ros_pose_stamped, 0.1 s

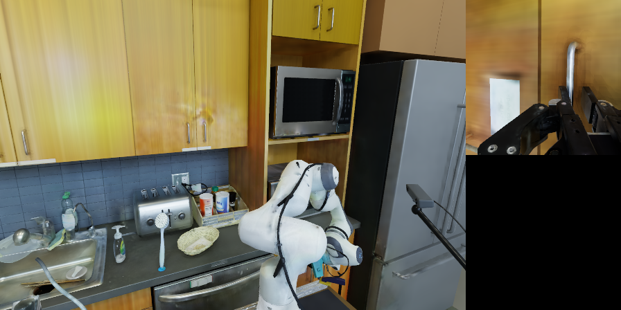R 400 -437 54, 85 23 -47, 48 -2 87, 20. Camera -545 410 899, 88 -42 -23, -43 -90 0
pose: {position: {x: 0.3996, y: -0.4374, z: 0.0538}, orientation: {x: 0.570, y: 0.639, z: 0.430, w: 0.284}}
gripper: {position: 0.0202}

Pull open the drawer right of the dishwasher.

pose: {position: {x: 0.4022, y: -0.4398, z: 0.0481}, orientation: {x: 0.578, y: 0.639, z: 0.419, w: 0.286}}
gripper: {position: 0.0153}
